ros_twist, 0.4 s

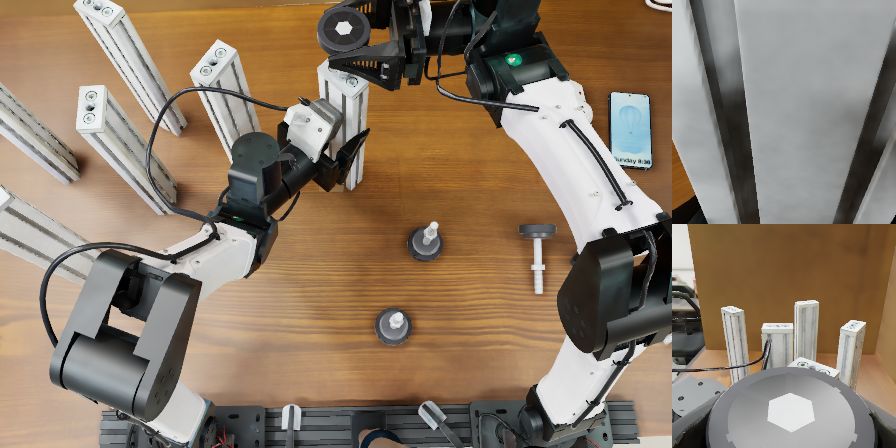R 417 33 381, -6 100 -1, 100 6 -1, 57. L 421 20 179, 71 -67 -19, -69 -73 0, 61. Camera 28 32 911, 31 1 -95, -2 -100 -2

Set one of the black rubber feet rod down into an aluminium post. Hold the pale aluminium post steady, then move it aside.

right_twist: {linear: {x: -0.001, y: 0.001, z: -0.028}, angular: {x: 0.01, y: 0.00, z: 0.01}}
right_gripper: {position: 0.044}
left_twist: {linear: {x: 0.000, y: 0.000, z: 0.000}, angular: {x: 0.00, y: 0.00, z: 0.00}}
left_gripper: {position: 0.044}
